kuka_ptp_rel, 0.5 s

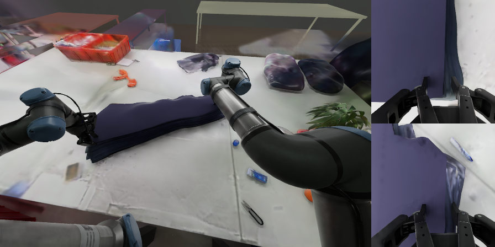R joints -69 -145 -45 -79 90 70, 833 -128 92, 3 2 -100, -77 -64 -3, 45. L joints -46 -98 -115 -57 90 107, 445 549 116, 0 -1 -100, -89 -45 0, 46. Camera 215 9 680, 59 9 -80, 15 -99 0

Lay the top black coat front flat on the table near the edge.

R: PTP_REL {A1 -0.11, A2 -0.17, A3 0.68, A4 -0.64, A5 0.15, A6 -0.10}
R: GRIP(0.0)
L: PTP_REL {A1 -0.03, A2 0.02, A3 -0.29, A4 0.56, A5 0.11, A6 -0.04}
L: GRIP(0.0)
